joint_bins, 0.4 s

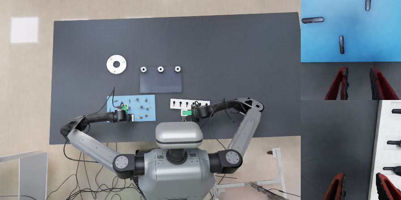R joints 14 138 -35 -32 -91 17, 257 -163 79, 5 10 -99, 100 -8 5, 29. L joints -12 121 -36 30 84 -85, 240 262 60, -1 -6 -100, -1 -100 6, 21. Camera 170 116 1482, 13 -1 -99, -4 -100 0

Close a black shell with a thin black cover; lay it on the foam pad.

131 143 114 133 127 73 84 121 137 113 121 128 128 62
